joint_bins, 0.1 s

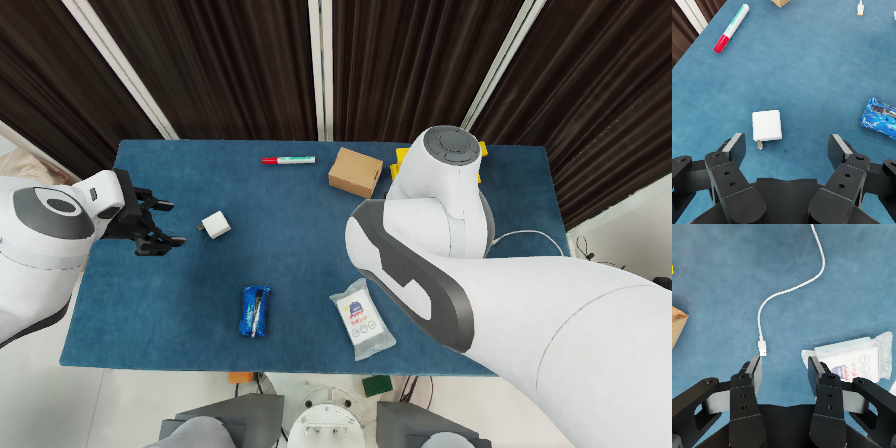R joints 11 -5 5 -145 9 140 40, 428 -109 173, -3 9 -100, -97 -26 1, 42. L joints -8 -8 29 -151 -46 140 74, 433 332 178, 27 -45 -85, -87 -49 -3, 73. Camera 178 -14 879, 36 2 -93, 6 -100 0

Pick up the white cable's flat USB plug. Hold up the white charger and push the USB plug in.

130 143 130 133 131 138 124 92 129 149 129 136 100 120 149 213
